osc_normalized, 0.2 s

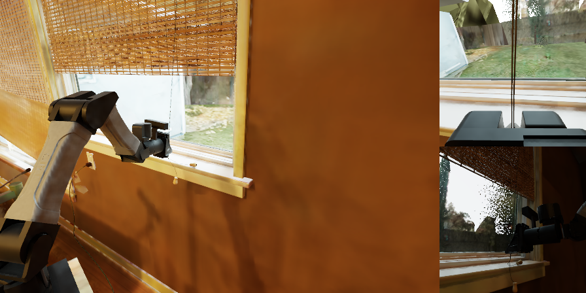R 521 344 65, 91 40 -13, 39 -91 -9, 2. Camera 44 -451 398, 66 67 -32, 71 -70 0

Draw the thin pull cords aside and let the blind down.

[-0.042, 0.112, 0.006, 0.030, 0.009, 0.044, 1.00]
